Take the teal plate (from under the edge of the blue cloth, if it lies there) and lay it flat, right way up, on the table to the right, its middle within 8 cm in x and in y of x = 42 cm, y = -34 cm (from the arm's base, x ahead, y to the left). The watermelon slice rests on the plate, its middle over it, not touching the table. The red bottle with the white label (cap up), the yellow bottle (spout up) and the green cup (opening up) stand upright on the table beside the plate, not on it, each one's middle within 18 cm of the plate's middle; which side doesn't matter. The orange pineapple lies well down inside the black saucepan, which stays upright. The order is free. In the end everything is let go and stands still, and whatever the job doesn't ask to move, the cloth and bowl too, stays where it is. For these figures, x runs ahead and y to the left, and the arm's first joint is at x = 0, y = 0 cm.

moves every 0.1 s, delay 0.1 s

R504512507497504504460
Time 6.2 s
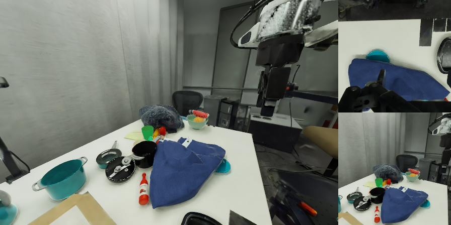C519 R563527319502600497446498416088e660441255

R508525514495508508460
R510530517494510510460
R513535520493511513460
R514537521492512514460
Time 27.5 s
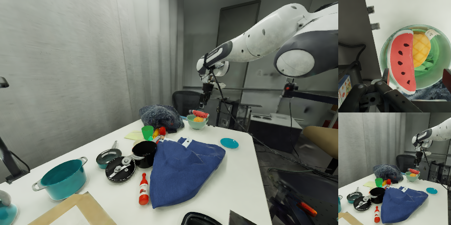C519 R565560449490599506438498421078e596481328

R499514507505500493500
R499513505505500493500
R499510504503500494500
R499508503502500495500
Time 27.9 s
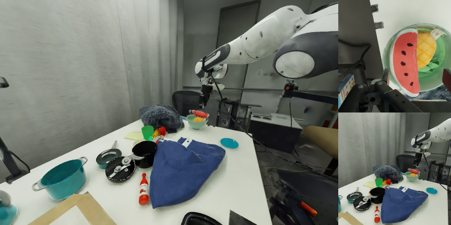C519 R565562449492599509438502422078e594482327

R500506503502500496500
R501505504502500496500
R501506503502500496500
R499506502501499496500
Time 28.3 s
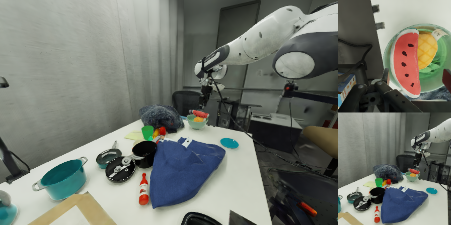C519 R566562450494599510438504422078e593482327

R498505502
R499503502
R500500503
R500498504
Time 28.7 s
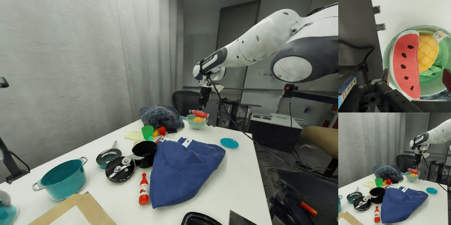C519 R565564450497599510439506421078e592483327

R500497503
R500498502
hold
hold
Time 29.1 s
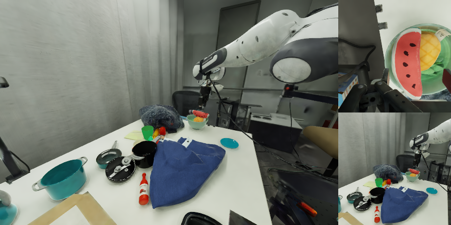C519 R565563451497599511439507421078e592484327

hold
R499501498
R498500497
R498500497
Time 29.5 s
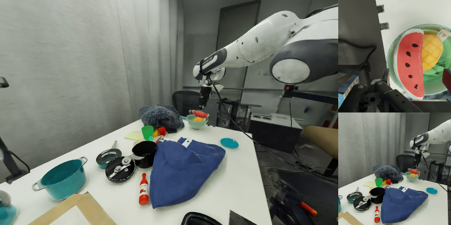C519 R566563451497599511439507421078e592484327

R498500498
R498500498
hold
hold
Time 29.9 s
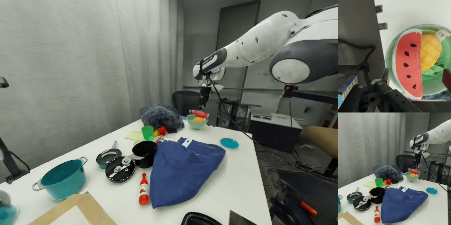C519 R565564450497599510439506421078e593484327

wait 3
R500511506502495501500
R500524512504490501500
R500534515504489501500
R502540516504491500500
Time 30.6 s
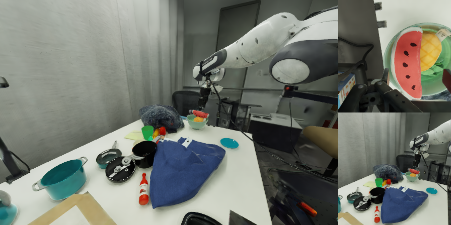C519 R565569452495599511443506418078e593486329

R502534514504494500500
R500525512503496500500
R498514510503496500500
R496506509503497501500
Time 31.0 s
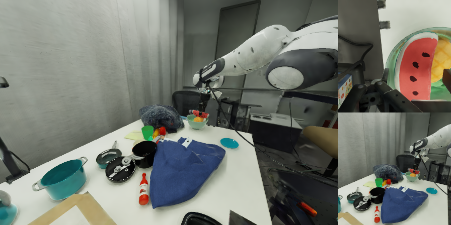C519 R566576453496599511445507417078e593489331

R497503508503497501500
R497502507503497501500
R498503507503497501500
R499504507503497501500
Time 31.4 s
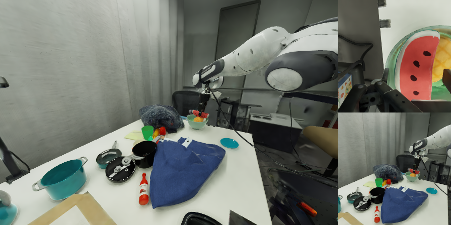C519 R565576454495599512446507416078e593490331

R499504505502498501460
R499504503501499501460
R500502502501500500460
R500500501501500500460
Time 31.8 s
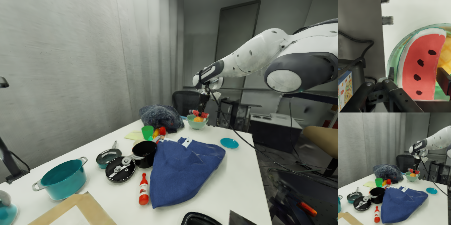C519 R565577455494599513447508416049e593490331

R500499500500500500460
R500499499500500500460
R500499499500500500460
R501499499500500500460
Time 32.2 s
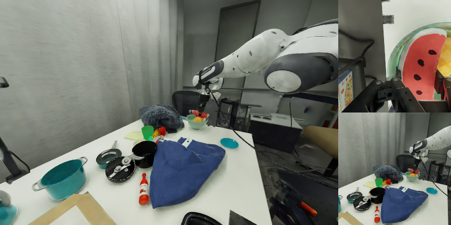C519 R565577455494599514447508416046e593490331

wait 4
R501486499
R501472499
R500459498
R500450496
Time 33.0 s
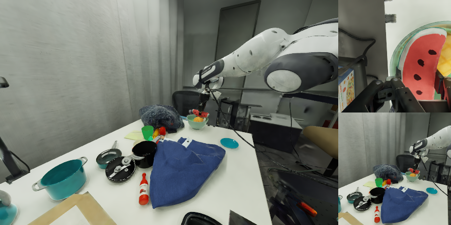C519 R565573457494599515447510416046e594489331

R500461493
R502475492497501499490
R503489492497501498490
R504497493497501497490
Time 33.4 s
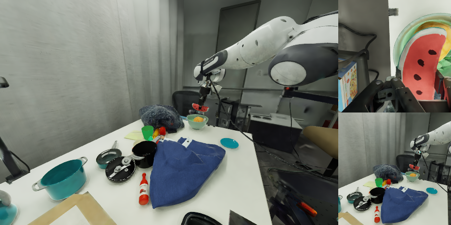C519 R564563457492598515448509415046e595486330

R504500494498501497490
R503499494498501497490
R502499495
R500498496
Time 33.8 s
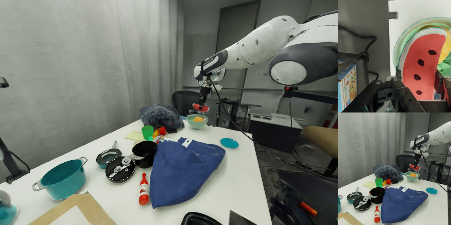C519 R565564456494599514448509415046e595486330

R498497498
R498497499
R498498499
hold
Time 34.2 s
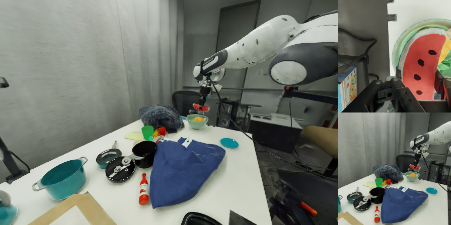C519 R565563455495599514447509416046e595486330

hold
hold
hold
hold
hold
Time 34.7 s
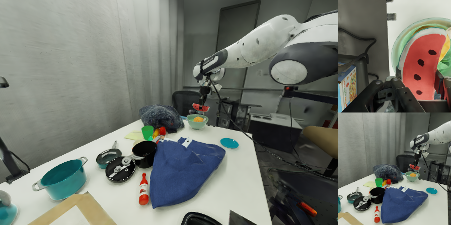C519 R565563455495599513447509415046e595485330

hold
R507504487496496501490
R513507473493492501490
R518509463491488501490
R520510456490486501490
R520509451489485502490
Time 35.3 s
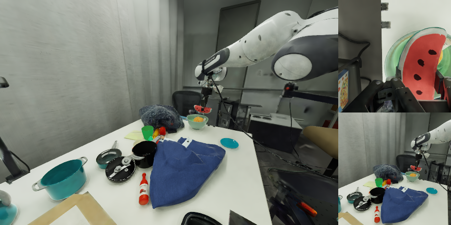C519 R569566448494600506454503411046e596481328

R519509449489484502490
R519510448489484502490
R520510448489484502490
R519510450490485502490
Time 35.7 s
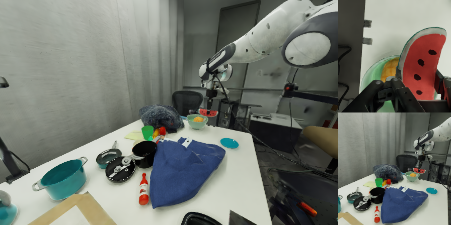C519 R574569435494600493467491406046e597475325

R520510451490485502490
R521509451490484502490
R521509452490485502490
R521509452490485502490
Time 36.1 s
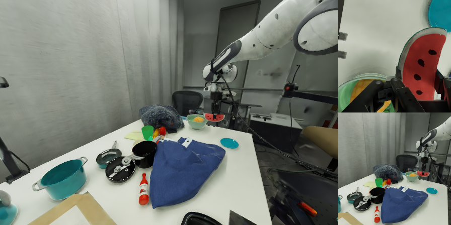C519 R580572421495598481481480404046e599469321

R522509452490485503490
R521509454490485503490
R522509454490486503490
R522509454491486502490
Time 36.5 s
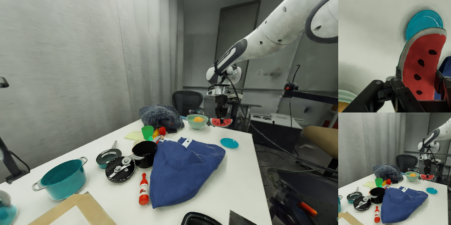C519 R585576408498595469495469405046e601465319

R522509456491486502490
R519517461490485503490
R516523468490485503490
R513525477491486503490
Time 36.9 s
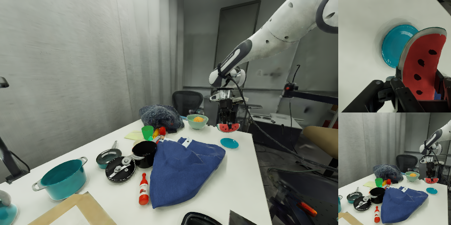C519 R590580395502591459509459409046e602464318

R511527488493490502490
R509527498496494501490
R508526504498496501490
R507524507499497501490
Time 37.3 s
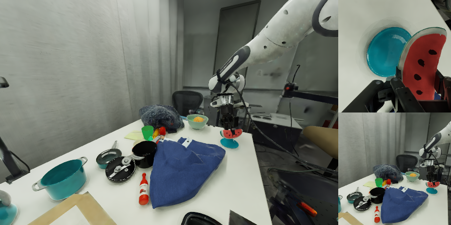C519 R591586390505588453516453413046e602465319

R506521509
R505517512
R504517514
R503517514
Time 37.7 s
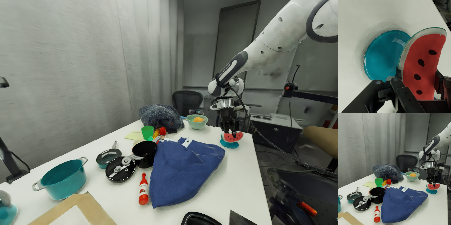C519 R592589388505587451518451415046e601467320

R503516514
R503516514
R502516514
R502514514
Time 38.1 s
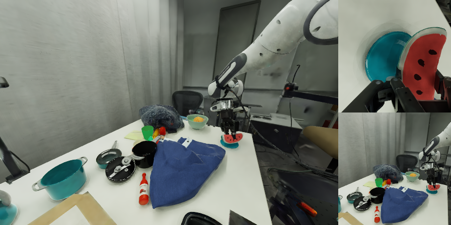C519 R592591388506587451518451415046e601468321

R502512514
R502511514
R502510515
R502509512501500501532
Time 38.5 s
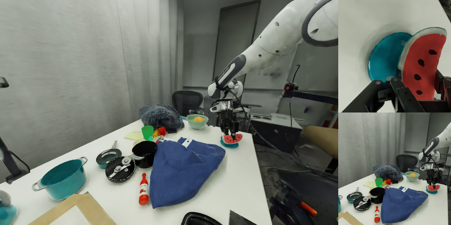C519 R592593390505588452518452414046e600469322

R502506508500500501532
R501503505500500500532
R500500502500500500523
R500498500500500500514
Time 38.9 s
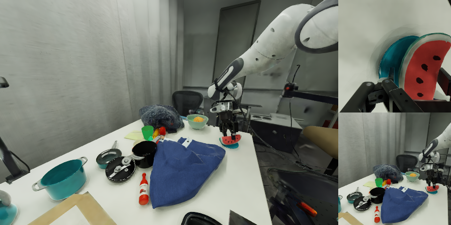C519 R593595392505588453519453414073e600471324

R500497498
R501497498
R501498497
R500498497
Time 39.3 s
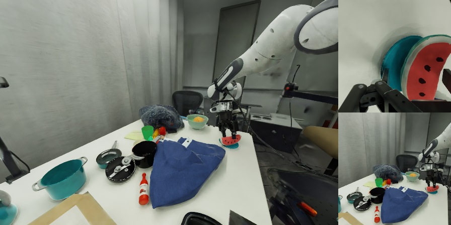C519 R593595393505588453519453414077e600471324

R500498496
R500498496
R500498496
R500498497
R500499497
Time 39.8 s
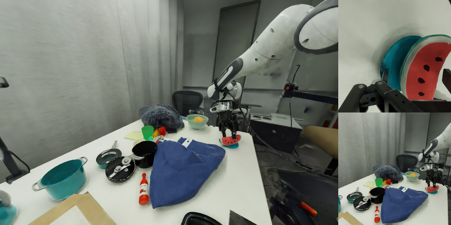C519 R593595393505588453519453414077e600471323

R500499498
R500499498
hold
hold
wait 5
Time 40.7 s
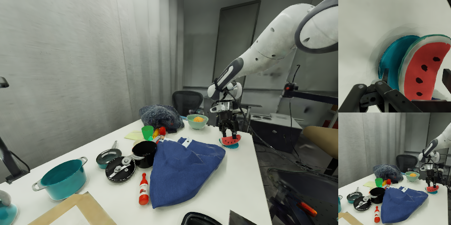C519 R593594392505588452519453414077e600471323

hold
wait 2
R497480510
R495458520
R481443511500493502500
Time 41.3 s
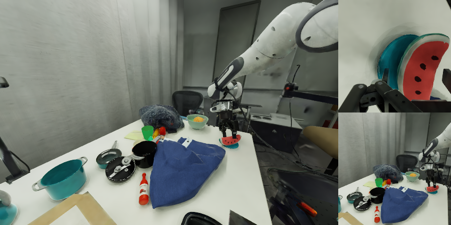C519 R592591393504588452519453414077e601469322

R470436501500487503500
R464446489500484503469
R462460481500483503469
R464471478500484503472
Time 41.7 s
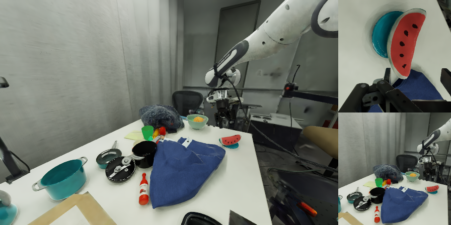C519 R581574392505588453532454417063e602464318

R478484484500488502483
R479491482499488502493
R478495480499487502500
R472496477499486503500
